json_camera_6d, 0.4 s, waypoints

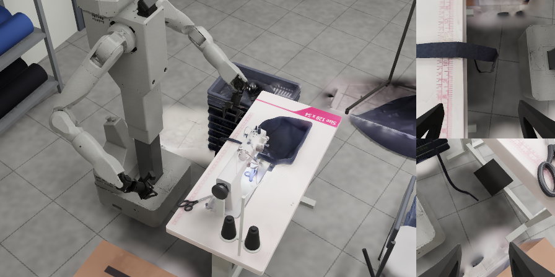R -282 274 2682, 63 26 73, 46 63 -62, 47. L 127 -116 3027, -29 93 24, -86 -36 35, 72. Base. Camera 2166, 0 -70 -72
{"right": {"position": [-0.282, 0.274, 2.682], "rotation": [0.623, -0.728, -0.285, 0.457, 0.635, -0.623], "gripper": 0.047}, "left": {"position": [0.127, -0.116, 3.027], "rotation": [-0.412, 0.108, -0.905, -0.865, -0.360, 0.351], "gripper": 0.072}, "base": [0.000, 0.000, 0.000]}

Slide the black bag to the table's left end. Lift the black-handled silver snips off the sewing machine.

{"right": {"position": [-0.282, 0.274, 2.682], "rotation": [0.623, -0.729, -0.286, 0.457, 0.635, -0.623], "gripper": 0.046}, "left": {"position": [0.127, -0.116, 3.027], "rotation": [-0.412, 0.107, -0.905, -0.865, -0.360, 0.351], "gripper": 0.071}, "base": [0.020, 0.002, 0.000]}
